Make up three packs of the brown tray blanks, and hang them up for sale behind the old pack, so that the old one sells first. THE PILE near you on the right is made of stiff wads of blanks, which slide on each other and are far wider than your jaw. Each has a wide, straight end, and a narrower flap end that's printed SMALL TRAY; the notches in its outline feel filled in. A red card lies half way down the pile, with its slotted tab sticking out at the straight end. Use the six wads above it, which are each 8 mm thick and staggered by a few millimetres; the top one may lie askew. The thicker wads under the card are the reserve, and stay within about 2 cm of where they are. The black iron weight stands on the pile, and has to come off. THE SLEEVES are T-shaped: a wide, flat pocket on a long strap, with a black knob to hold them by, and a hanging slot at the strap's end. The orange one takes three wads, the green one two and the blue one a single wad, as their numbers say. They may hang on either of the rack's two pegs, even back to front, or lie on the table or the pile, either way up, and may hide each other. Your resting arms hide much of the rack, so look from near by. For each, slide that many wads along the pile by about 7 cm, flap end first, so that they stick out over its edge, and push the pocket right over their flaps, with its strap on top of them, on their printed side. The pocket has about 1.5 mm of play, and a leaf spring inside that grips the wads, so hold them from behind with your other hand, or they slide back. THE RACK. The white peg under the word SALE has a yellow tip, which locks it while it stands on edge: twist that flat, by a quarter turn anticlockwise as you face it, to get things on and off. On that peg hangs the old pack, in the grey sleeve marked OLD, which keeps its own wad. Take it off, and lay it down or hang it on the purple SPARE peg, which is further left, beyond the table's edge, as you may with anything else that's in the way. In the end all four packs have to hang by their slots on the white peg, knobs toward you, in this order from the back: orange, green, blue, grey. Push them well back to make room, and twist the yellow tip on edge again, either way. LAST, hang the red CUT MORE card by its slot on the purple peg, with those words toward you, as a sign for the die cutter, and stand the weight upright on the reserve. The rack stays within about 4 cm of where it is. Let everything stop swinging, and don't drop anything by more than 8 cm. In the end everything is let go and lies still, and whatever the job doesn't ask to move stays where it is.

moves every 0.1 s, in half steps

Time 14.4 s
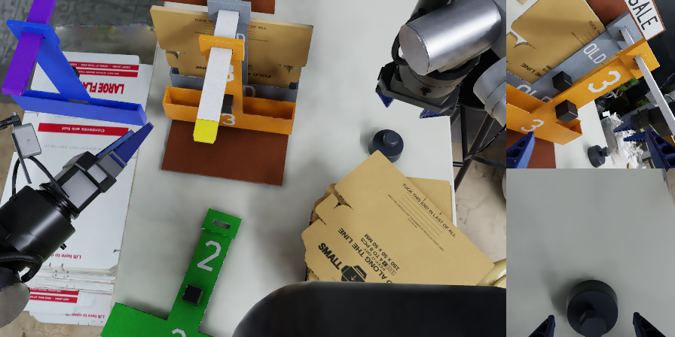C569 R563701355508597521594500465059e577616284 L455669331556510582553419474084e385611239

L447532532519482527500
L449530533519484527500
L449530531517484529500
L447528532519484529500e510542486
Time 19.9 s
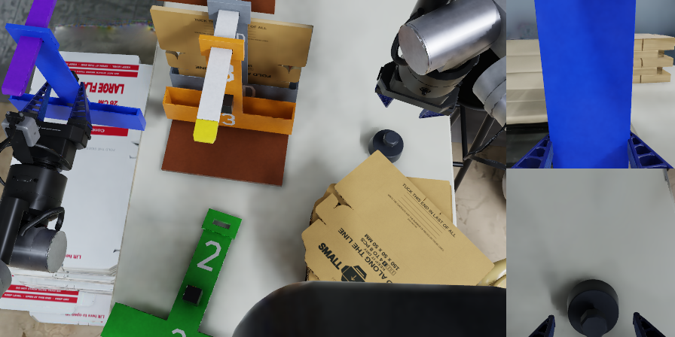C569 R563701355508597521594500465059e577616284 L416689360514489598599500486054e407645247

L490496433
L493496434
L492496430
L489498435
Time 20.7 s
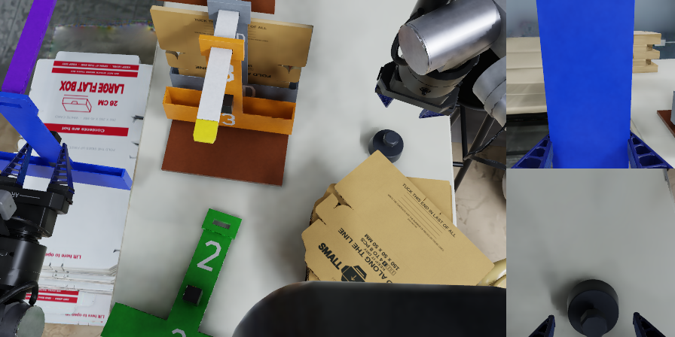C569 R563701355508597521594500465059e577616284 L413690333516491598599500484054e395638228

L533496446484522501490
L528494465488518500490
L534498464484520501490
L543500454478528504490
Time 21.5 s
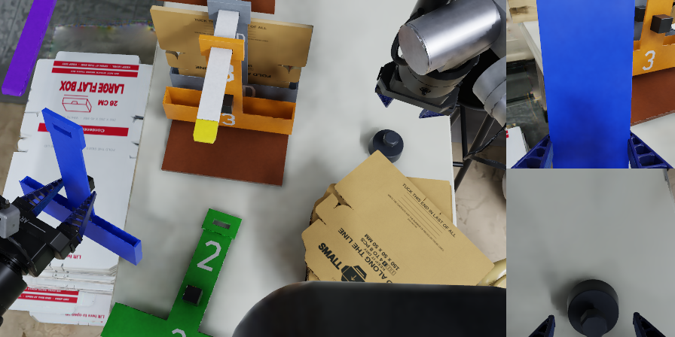C569 R563701355508597521594500465059e577616284 L430692316551521583586495449054e384617228

L543506490479532508490
L544508496479530510490
L549506504482530511490
L554506505480530514490
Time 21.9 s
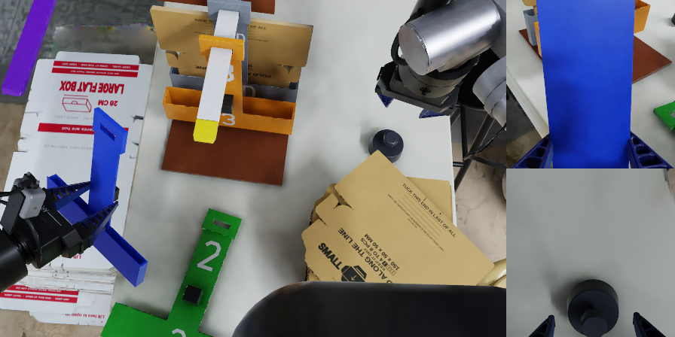C569 R563701355508597521594500465059e577616284 L440695314566538565573490432054e384610235

L560500506481526518490
L570494504483524519490
L551490501492516512490
L548484496494510511490
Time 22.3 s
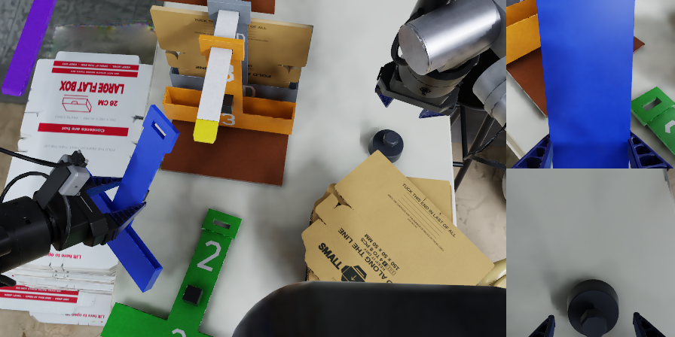C569 R563701355508597521594500465059e577616284 L450695314569551551564490424054e385604242

L556488484489506518490
L577476485491508518490
L549482489495506509490
L544480486495504509490
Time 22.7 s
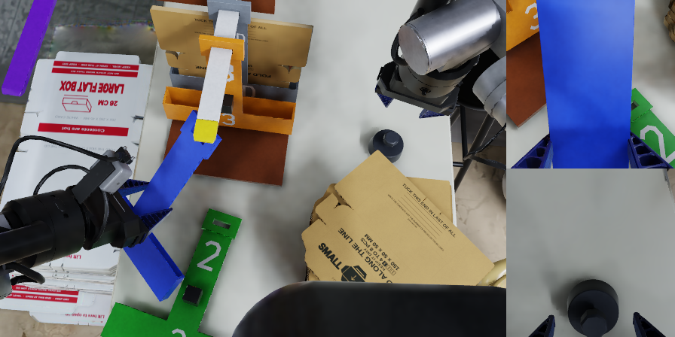C569 R563701355508597521594500465059e577616284 L461693311565562545562492422054e386600246

L551482477493498517490
L572470473493500517490
L555476480495500509490
L551476481495498509490
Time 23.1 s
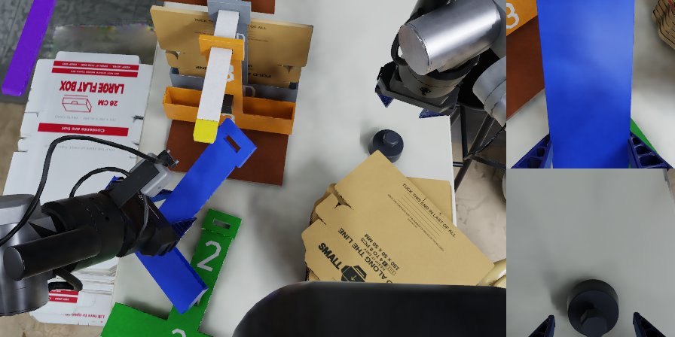C569 R563701355508597521594500465059e577616284 L471691306554573542565495424054e389598251

L555478476493494516490e524504545
L574468471493498516490e535510561
L551478477496500511490
L551476479496496511490
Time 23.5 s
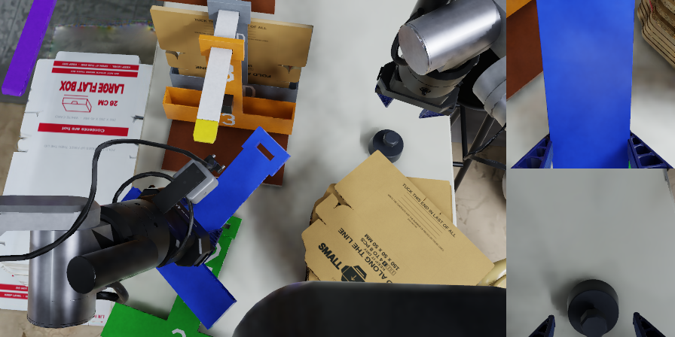C569 R563701355508597521594500465059e577616284 L481688302546579540568498426054e393600259

L557478476491492518490
L574470473489494516490
L545480488495496509490
L545482492493496509490
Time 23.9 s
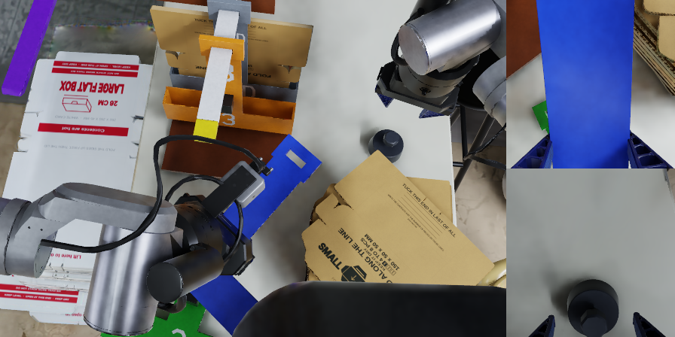C569 R563701355508597521594500465059e577616284 L492685296532588535573500431054e409604275

L553484481485490517490
L563476487488492514490
L559482492486490515490e601508545
L565486491481488518490e612510539
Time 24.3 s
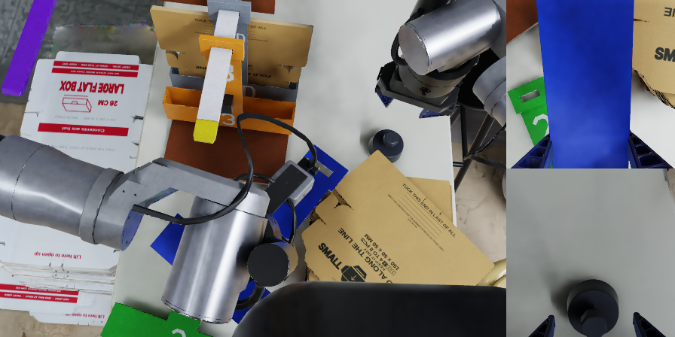C569 R563701355508597521594500465059e577616284 L503682291518595524577501437054e429606286

L552488495486490513490
L551490499484490513490
L562492493474488517490
L547490502485490509490
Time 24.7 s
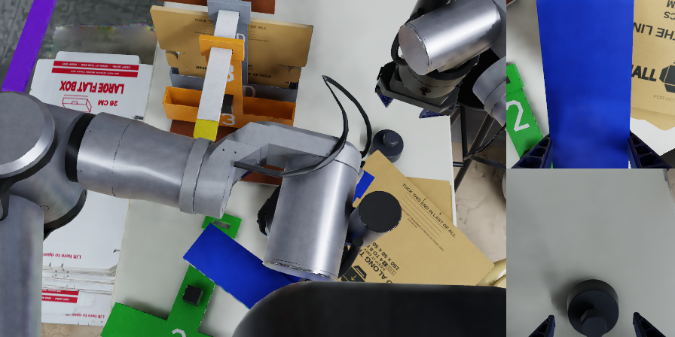C569 R563701355508597521594500465059e577616284 L514681289507599511581501442054e448606290

L539498505485490509490
L546504496478490512490
L545500502483490509490
L521512506493494505490
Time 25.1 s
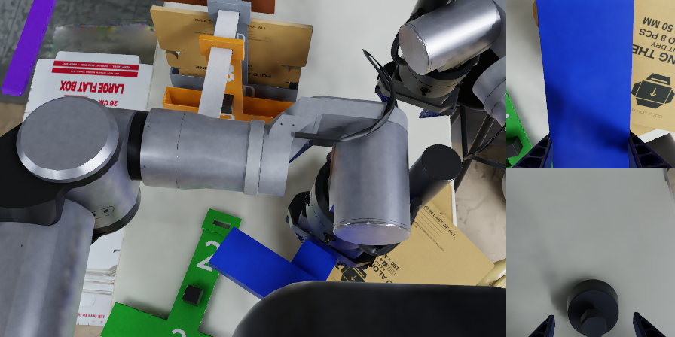C569 R563701355508597521594500465059e577616284 L522682288499600498585500447054e460607289

L507522505
L502526502
L502522500
L502518500e502496500
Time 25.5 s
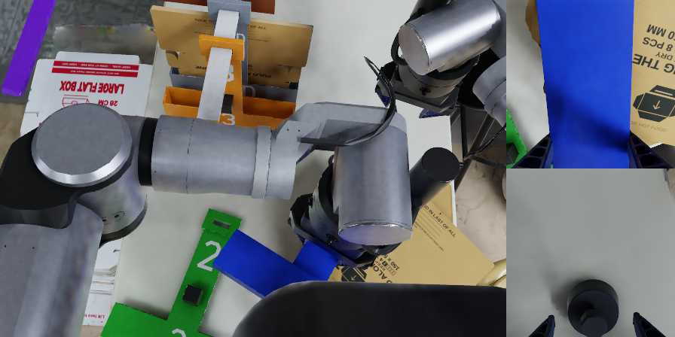C569 R563701355508597521594500465059e577616284 L522687288499600498585500447054e461609289

L502514500e502494502
L501510504
L503510504
L502512502
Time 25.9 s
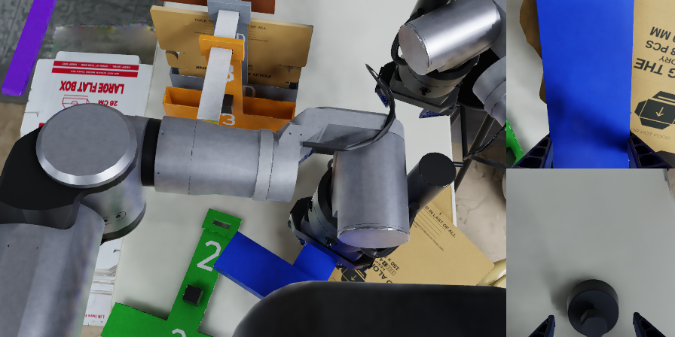C569 R563701355508597521594500465059e577616284 L522690288499600498585500447054e462609289

L502512502
L502506502
hold
hold
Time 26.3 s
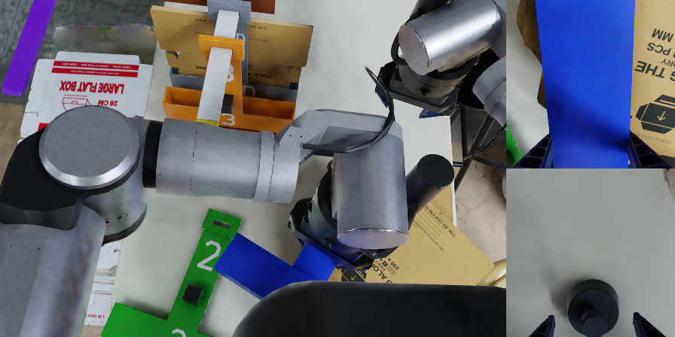C569 R563701355508597521594500465059e577616284 L523691288499600498585500447054e462610288

hold
R500500500500500500525 L502500502500500500527
R500500500500500500525 L500500500500500500527
R500500500500500500514 L500500500500500500520
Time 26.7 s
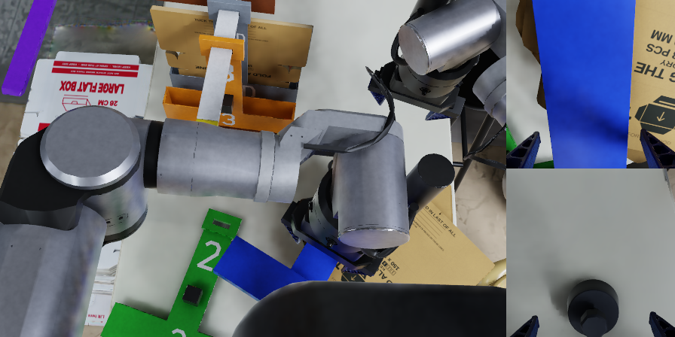C569 R563701355508597521594500465083e577616284 L523691288499600498585500447078e462610288

hold
hold
hold
hold
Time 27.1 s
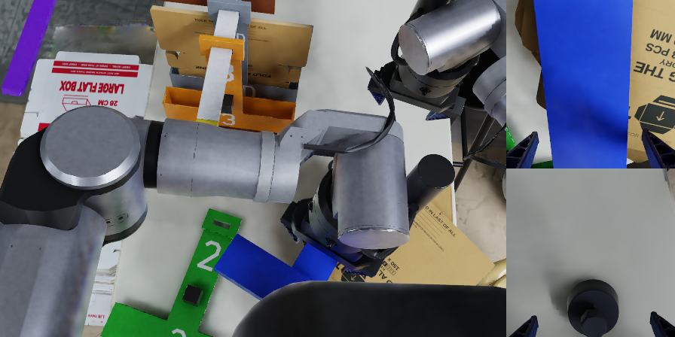C569 R563701355508597521594500465084e577616284 L523691288499600498585500447079e462609288

L498470502500498498500
L499440504
L501452504
L485472509506490487500
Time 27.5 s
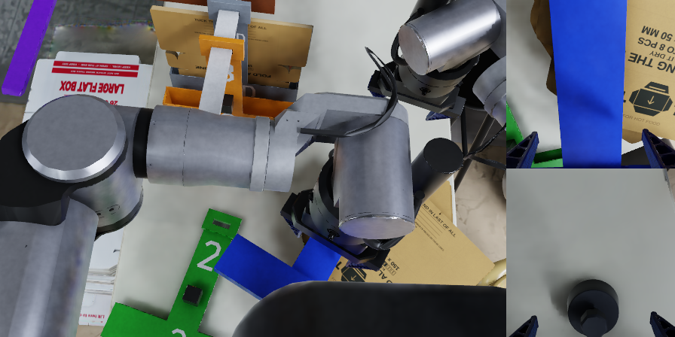C569 R563701355508597521594500465084e577616284 L523683289500600498585499448079e461606289

L468476514508480476500
L462478515509478472500
L465482510509480472500
L465484508509480472500
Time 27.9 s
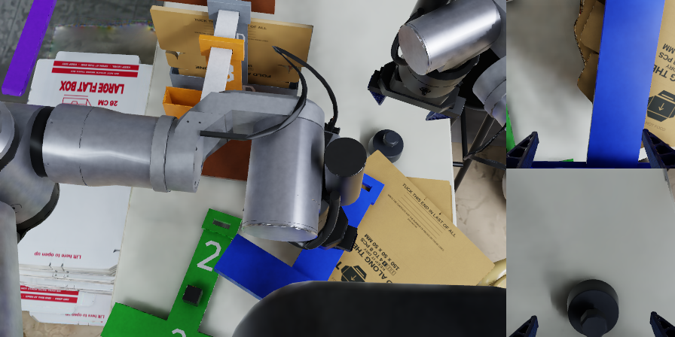C569 R563701355508597521594500465084e577616284 L515678293520598508592484464079e437605288

L465484510509480472500
L463486510509480472500
L464486512509480472500
L466488512509480472500
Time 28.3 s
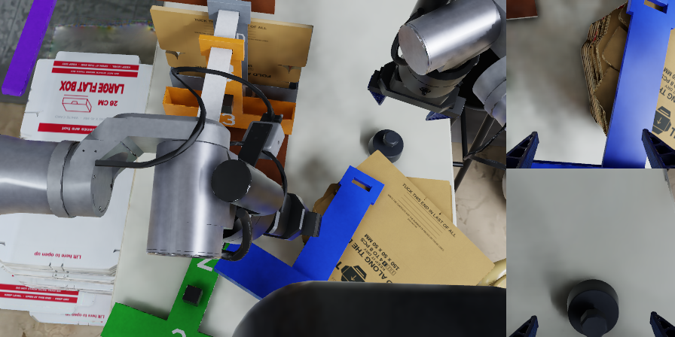C569 R563701355508597521594500465084e577616284 L508676297536592518592469475079e419606282

L466490516509478472500
L466494516509480472500e422520434
L467496518509480472500e427520430
L469500520507480470500
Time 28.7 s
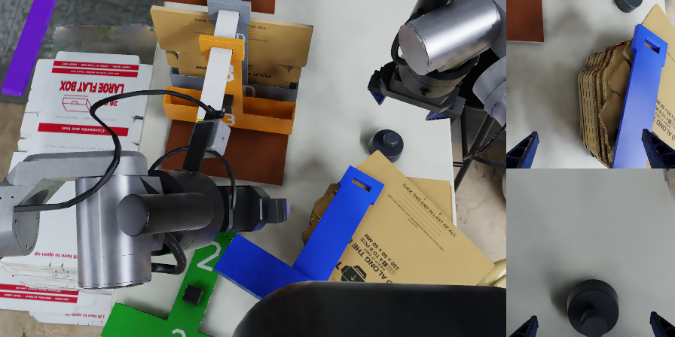C569 R563701355508597521594500465084e577616284 L500674302552579534585449487079e401610267

L471502521507480470500
R486488476500502500500 L473506521506482477500
R470476455498504500500 L478508516505486481500
R464474443498502500500 L483508519505486481500
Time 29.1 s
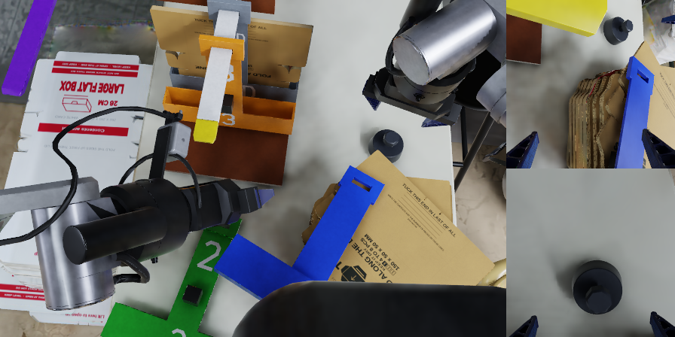C569 R559697350508598520593500462084e582616283 L496674307560566544576435494079e393612256

R480486465 L488508512502490489500
R481488463498500498500 L486508513502492487500
R475480450498506498500 L486506523505490481500
R466476443 L478516526505486481500
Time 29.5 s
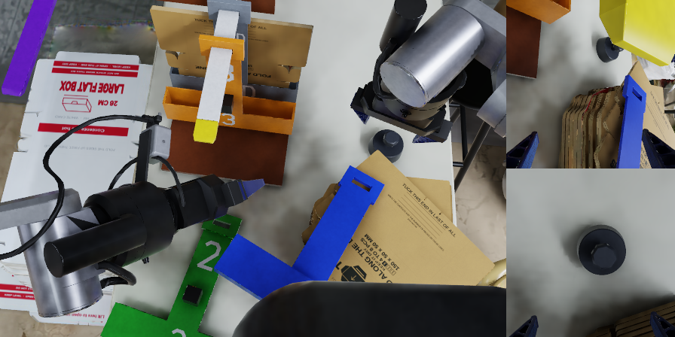C569 R553693340509598519592499460084e587615281 L493676311564558551568427496079e390615249

R482486465 L489510516502490489500
R481488463498502500500 L491512516500490488500
R475484450498506500500 L490510526505488483500
R465482441500504500500 L484520527503486481500
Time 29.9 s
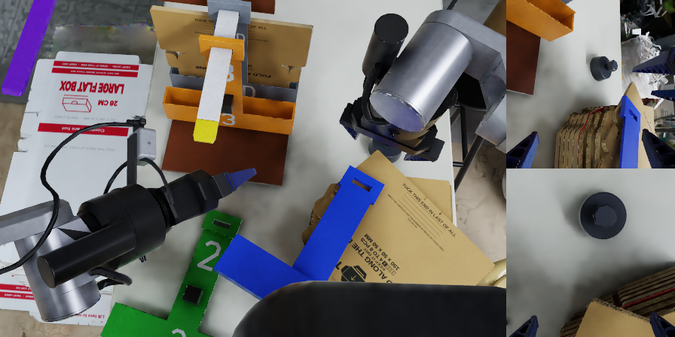C569 R548690331509598518591499457084e590614280 L491678315566549557560420499079e390622244

R481490463 L491512516500492488500
R481492463 L489512520502492487500
R475488448500506500500 L489510530505488481500
R465486437 L483520533502486479500
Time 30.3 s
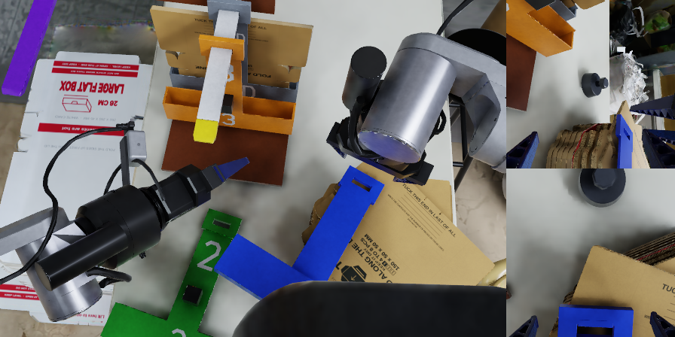C569 R542687321510598518589500455084e591614279 L489680320567540562550413501079e392629238

R481492463 L489512520502492487500
R481496463498502500500 L487512520502490487500
R473494448498506500500 L489512530503488481500
R463492437498504500500e492484510 L484520535501486480500
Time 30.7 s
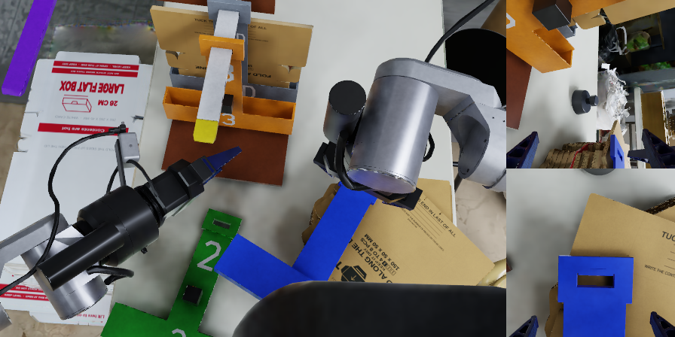C569 R536685312510598517588499452084e590615279 L487683325567531568539408503079e395637234

R479496461e495474509 L488512522502492489500
R482494467502500500500 L490512522502492489500
R473492450502504500500 L489512532503488481500
R463490437500502500500 L484518535502486479500
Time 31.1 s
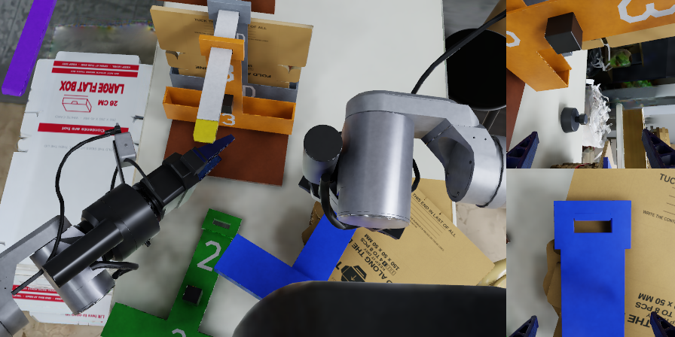C569 R531684302510598517586500450084e588612281 L486685331565521573528404503079e400643233

R477494463e488476510 L488512522500490490500
R479496463500502500500e486470513 L488512524500490490500
R475492452 L487510533503488481500
R465492437500502500500 L484516537502486479500
